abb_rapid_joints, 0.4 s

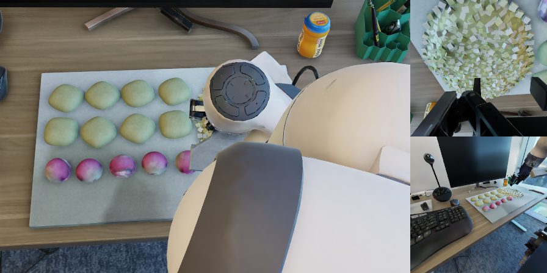R joints -30 34 13 -116 -71 177 55, 672 -109 112, 49 -9 -86, 11 99 -4, 63. Camera 152 -2 861, 54 -7 -84, -3 -100 6
MoveAbsJ [-29.6,34.0,13.2,-115.6,-71.4,177.0,55.4], vmax, fine, tool0;
g_MoveTo 62.5;

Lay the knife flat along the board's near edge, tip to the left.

MoveAbsJ [-54.2,38.9,34.5,-111.7,-46.5,158.5,17.1], vmax, fine, tool0;
g_MoveTo 62.0;
